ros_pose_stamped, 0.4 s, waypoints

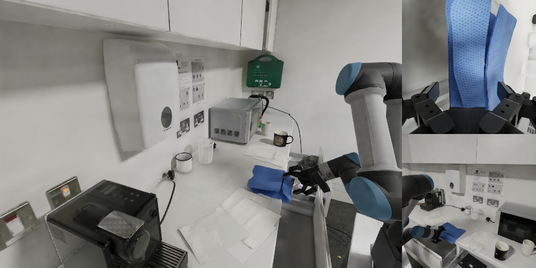R 385 -193 10, 79 0 -62, 62 0 79, 85. Camera 412 699 576, 41 -84 -35, -90 -44 -2
pose: {position: {x: 0.3846, y: -0.1931, z: 0.0103}, orientation: {x: 0.636, y: 0.636, z: 0.309, w: 0.308}}
gripper: {position: 0.0849}

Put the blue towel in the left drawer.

pose: {position: {x: 0.4073, y: -0.1920, z: -0.0056}, orientation: {x: 0.636, y: 0.635, z: 0.311, w: 0.309}}
